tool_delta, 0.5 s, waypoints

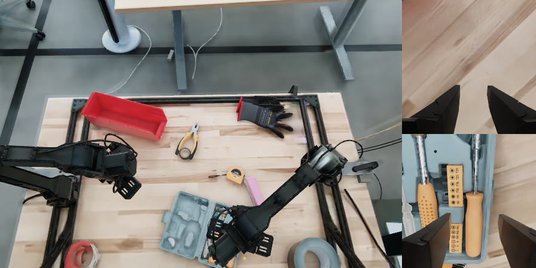R 121 981 119, -1 100 -1, 96 1 -29, 39. L -233 914 311, 22 95 22, 74 -1 -68, 27. Camera 1052, 1 89 45, 100 -1 0

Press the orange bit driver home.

R525516454500501500501 L500500500500500500501
